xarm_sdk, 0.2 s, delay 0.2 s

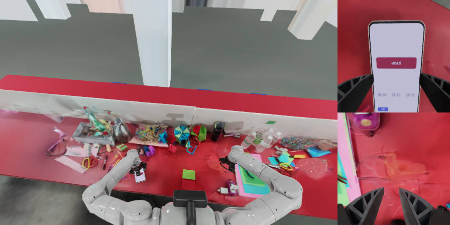R 435 -365 133, 17 -1 -98, 7 100 0, 26. L 363 334 48, -1 -1 -100, -36 93 0, 79. Camera -61 77 1279, 66 2 -75, 4 -100 1
right.set_servo_cartesian([434.5, -364.7, 132.9, -180.0, 10.1, 175.9])
right.set_gripper_position(245)
left.set_servo_cartesian([363.2, 334.2, 48.2, -179.8, -0.4, -159.1])
left.set_gripper_position(751)

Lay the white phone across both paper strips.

right.set_servo_cartesian([434.4, -364.6, 132.8, -180.1, 10.1, 175.8])
right.set_gripper_position(254)
left.set_servo_cartesian([369.5, 301.7, 47.7, -178.1, -0.9, -160.1])
left.set_gripper_position(635)
